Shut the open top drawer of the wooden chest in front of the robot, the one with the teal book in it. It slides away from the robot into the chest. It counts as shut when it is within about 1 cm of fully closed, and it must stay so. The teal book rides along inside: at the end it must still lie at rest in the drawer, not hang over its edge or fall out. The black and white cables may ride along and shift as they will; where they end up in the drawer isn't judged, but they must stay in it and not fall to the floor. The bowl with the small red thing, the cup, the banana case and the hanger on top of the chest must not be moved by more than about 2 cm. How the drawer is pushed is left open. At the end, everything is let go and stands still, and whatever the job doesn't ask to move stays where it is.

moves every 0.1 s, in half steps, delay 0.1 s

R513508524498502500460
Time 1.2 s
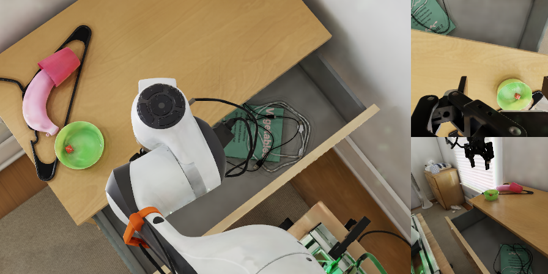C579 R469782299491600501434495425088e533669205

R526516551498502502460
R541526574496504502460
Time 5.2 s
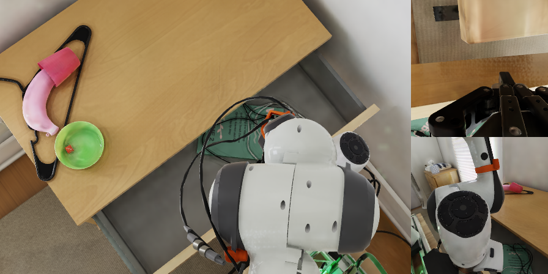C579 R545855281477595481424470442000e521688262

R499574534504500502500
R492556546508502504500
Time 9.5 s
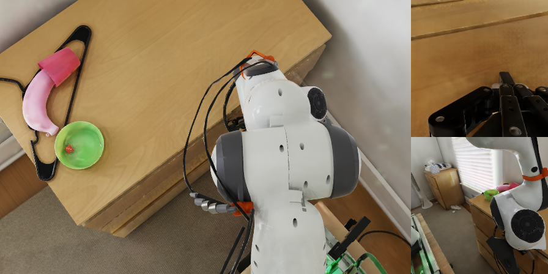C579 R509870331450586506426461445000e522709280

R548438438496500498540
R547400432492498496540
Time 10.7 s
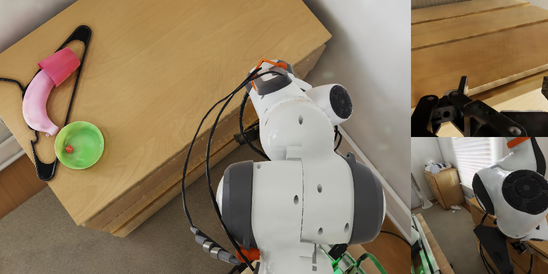C579 R518847321453588501425461447088e523689264

R500488490
R498490496
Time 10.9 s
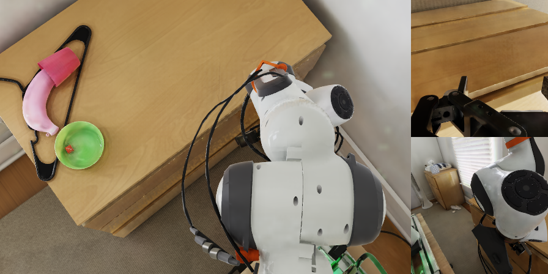C579 R518847320454589500425461447088e523689263

R498492498
hold
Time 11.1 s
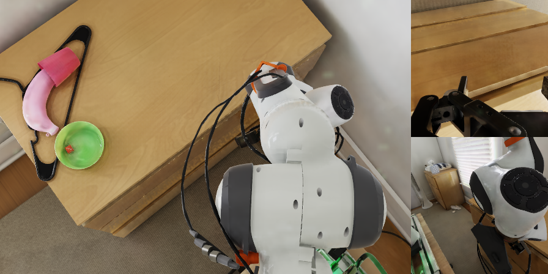C579 R518846319454589500425460447088e523688262

hold
hold
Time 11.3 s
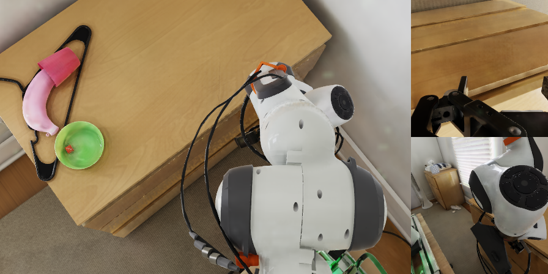C579 R518845319453589500425461447088e523688262

R502504502
R500504502
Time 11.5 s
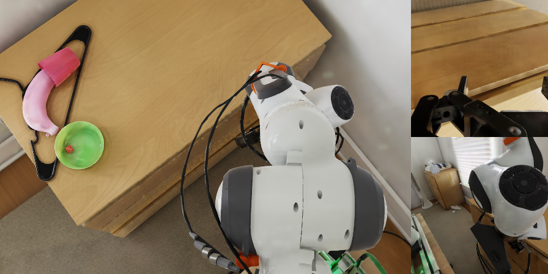C579 R518845319453589500425461447088e523688262

R500504502
R500504502
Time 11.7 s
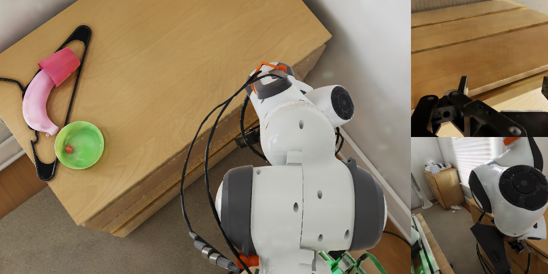C579 R518845319454589500425461447088e523688262

R500504502
R500504502
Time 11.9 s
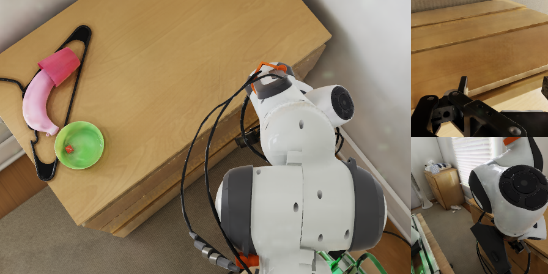C579 R518845319454589500425461447088e523688262

R500504502
R500504502
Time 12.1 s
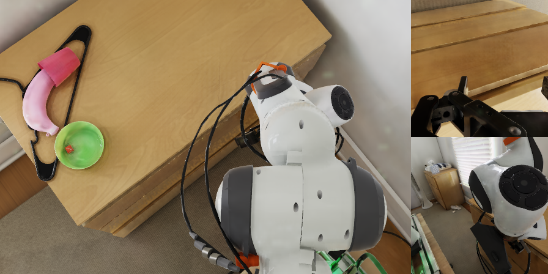C579 R518845319454589500425461447088e523688262

R500504502
R500504502
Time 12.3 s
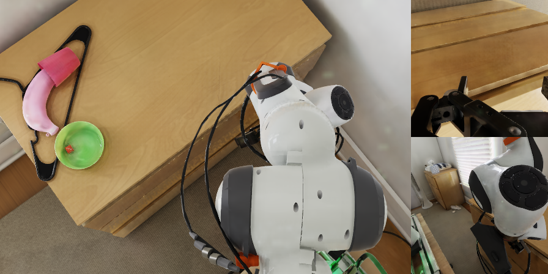C579 R518845319454589500425461447088e523688262

R500504502
R500504502
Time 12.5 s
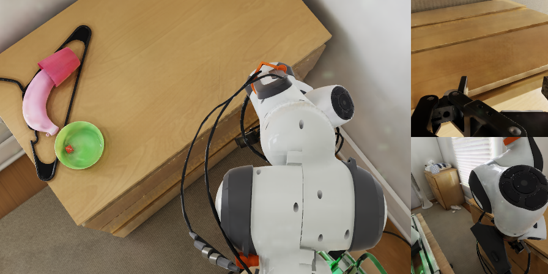C579 R518845319454589500425461447088e523688262

R500504502
R500502502
R500502504
R500500504
R500500504
R500500504
done
